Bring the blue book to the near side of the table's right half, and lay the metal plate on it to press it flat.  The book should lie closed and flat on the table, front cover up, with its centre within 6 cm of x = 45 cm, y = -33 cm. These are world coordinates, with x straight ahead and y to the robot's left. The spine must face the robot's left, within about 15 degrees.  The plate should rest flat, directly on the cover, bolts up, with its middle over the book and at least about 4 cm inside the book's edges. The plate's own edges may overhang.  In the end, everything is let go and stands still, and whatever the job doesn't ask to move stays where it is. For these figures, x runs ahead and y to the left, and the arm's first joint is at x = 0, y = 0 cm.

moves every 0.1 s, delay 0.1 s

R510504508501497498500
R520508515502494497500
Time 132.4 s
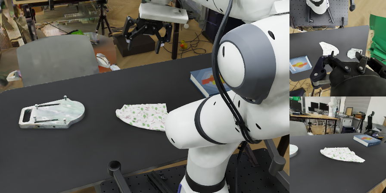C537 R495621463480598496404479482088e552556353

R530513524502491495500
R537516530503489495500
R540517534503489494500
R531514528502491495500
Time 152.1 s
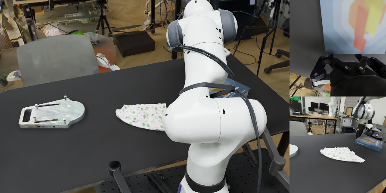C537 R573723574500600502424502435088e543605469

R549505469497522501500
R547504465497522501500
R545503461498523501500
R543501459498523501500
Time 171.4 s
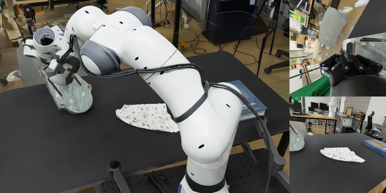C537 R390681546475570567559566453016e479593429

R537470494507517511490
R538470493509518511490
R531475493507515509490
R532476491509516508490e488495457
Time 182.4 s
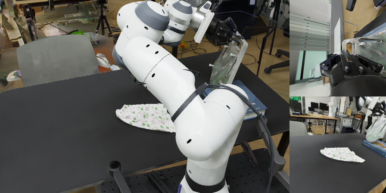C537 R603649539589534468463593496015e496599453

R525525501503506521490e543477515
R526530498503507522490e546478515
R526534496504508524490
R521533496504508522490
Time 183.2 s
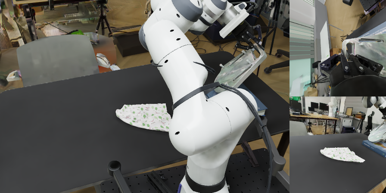C537 R623659533569559458436577504015e517593460

R510546491506509524490
R505544492506508522490
R503548491506508523490
R501550490507509523490
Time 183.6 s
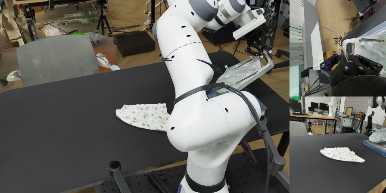C537 R632667528554570454425565511015e528592463

R496548492507508522490
R494551491508509523490
R491553490509509524490
R487550493509509522490
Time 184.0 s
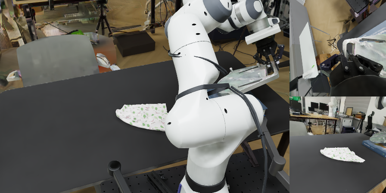C537 R639678521537580453416550520015e539592464

R484552492509509523490
R481554493510509523490
R479551495510509522490e533496495
R477552497511509522490e534498495
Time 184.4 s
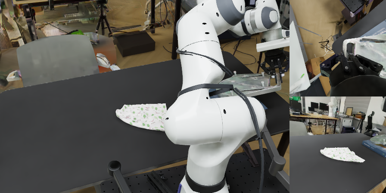C537 R643689514520587455411535529015e548593464

R476549500511508521490
R475545504511506520490
R475537508510505517490
R475533512509503515490
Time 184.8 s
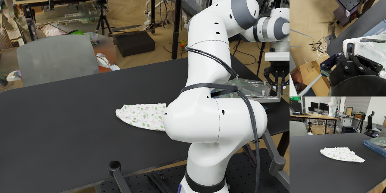C537 R643700510504591459409520536015e556594464

R476530515509502513490
R477528517508502512490
R478526518508502511490
R480525518507503510490
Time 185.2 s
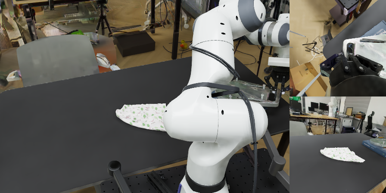C537 R642704509497592462407512536015e560594463

R480522518507503508490
R480521518506503508490
R480522518506503508490
R480523518507503509490
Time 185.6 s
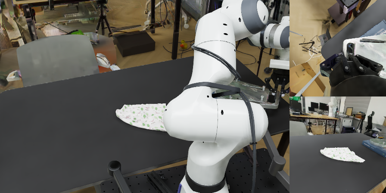C537 R642706509494593463407509536015e562596463

R480522517506504508490
R479519517506504508490
R479516517505504506490
R479514517505504506490
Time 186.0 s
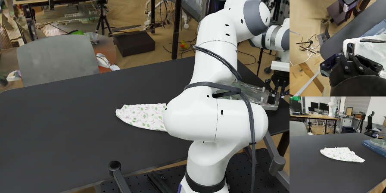C537 R643709509492593464407506536015e563597463

R479514517505504506490
R479514517505504506490
R481512515504504505490
R487507511503503503490
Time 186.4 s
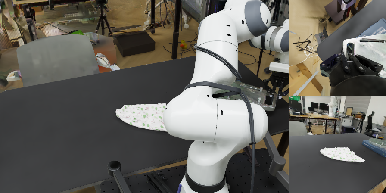C537 R639711512489594467407502537015e564597463

R492505507502503502490
R494505504
R495505502
R495505502
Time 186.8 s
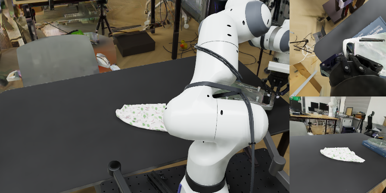C537 R639711513487594468407500537015e564597463

R496505501500502500515
R498504500500501500515
R498497500500501500515
R501488497499501499507
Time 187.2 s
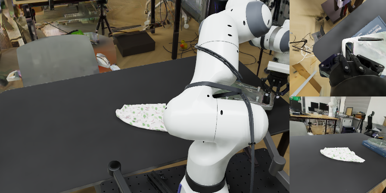C537 R637711514486594469408498538027e565597463

R504471495
R504456494
R504436493498500499534
R504423491498500498534
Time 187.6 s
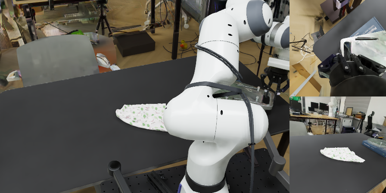C537 R637703516484594471408496539033e564594461

R505418488497499497540
R506419485497499496540
R506445484497499496535
R507471484496499496526
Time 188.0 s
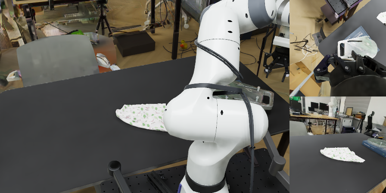C537 R636682517483594472408495539066e563586458

R508492484496500496517
R509503484495500496507
R509505484495499496500
R509505484495499496500
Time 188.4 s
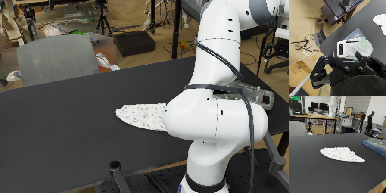C537 R636676516483594472408496539088e563583456

R508505487496499496500
R506503492497499497500
R505502497
R504501501
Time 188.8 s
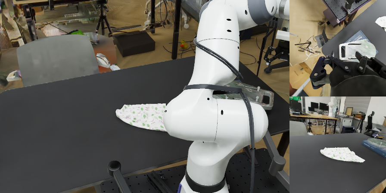C537 R637677512486593467408499539088e562583456

R503501502
R502501502e503498497
Re504497497
hold
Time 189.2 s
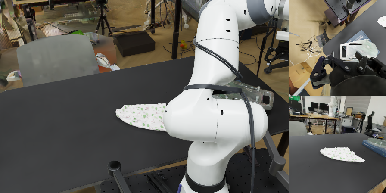C537 R638677513487594467408501538088e562583456

R498500502
R498499501
R499497501
R499496501
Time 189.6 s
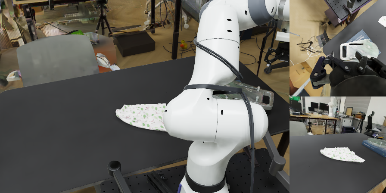C537 R638678513487594467408501538088e562583456

R499495501
R499496501
R499498501
hold
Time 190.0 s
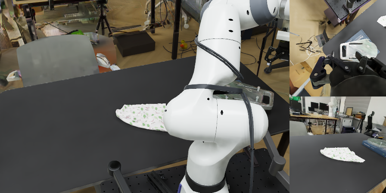C537 R638676513487594468408500538088e563582455

hold
R499502499
R500501499
R500501498
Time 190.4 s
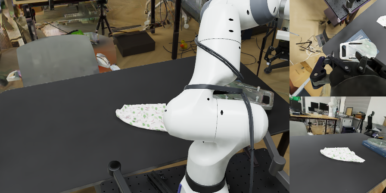C537 R638677513487594468408500538088e563582455

R500501498
hold
hold
hold
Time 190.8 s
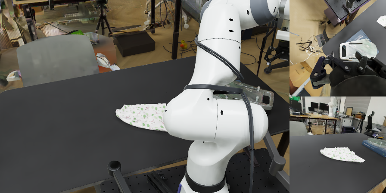C537 R638677513487594468408500538088e563582455

hold
hold
hold
hold
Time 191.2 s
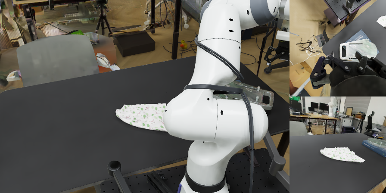C537 R638677513487594468408500538088e563582455

done
